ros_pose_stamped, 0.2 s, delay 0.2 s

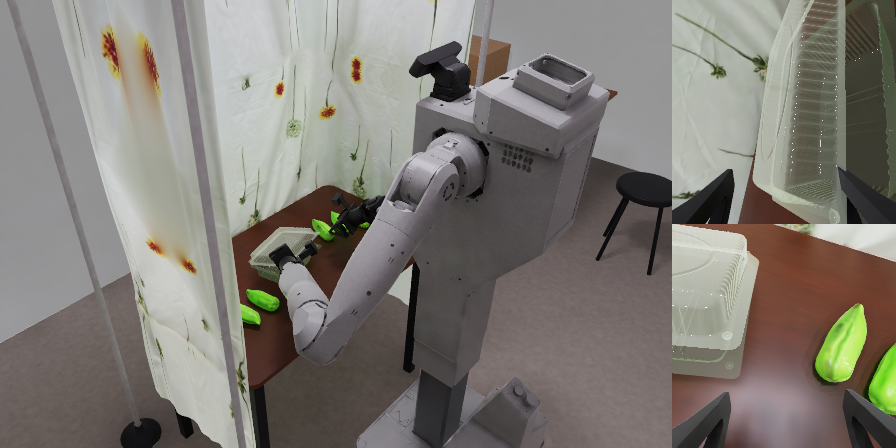R 527 -50 133, 78 15 -61, 29 -95 13, 69. L 536 197 132, 80 -50 -33, -49 -22 -84, 61. Base. Head 0 60. Camera -633 1220 1317, 56 -61 -56, -74 -67 0
right_pose: {position: {x: 0.5274, y: -0.0504, z: 0.1331}, orientation: {x: -0.882, y: -0.162, z: -0.442, w: 0.006}}
right_gripper: {position: 0.0694}
left_pose: {position: {x: 0.5358, y: 0.1971, z: 0.1320}, orientation: {x: -0.550, y: 0.604, z: -0.556, w: 0.153}}
left_gripper: {position: 0.0613}
base: {forward: 0.0000, left: 0.0000, turn_left: 0.000}
head: {pan: 0.000, tilt: 1.055}

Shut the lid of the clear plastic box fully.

right_pose: {position: {x: 0.5271, y: -0.0500, z: 0.1329}, orientation: {x: -0.882, y: -0.165, z: -0.442, w: 0.005}}
right_gripper: {position: 0.0700}
left_pose: {position: {x: 0.5112, y: 0.2082, z: 0.1108}, orientation: {x: -0.485, y: 0.656, z: -0.529, w: 0.233}}
left_gripper: {position: 0.0611}
base: {forward: -0.0001, left: 0.0000, turn_left: -0.001}
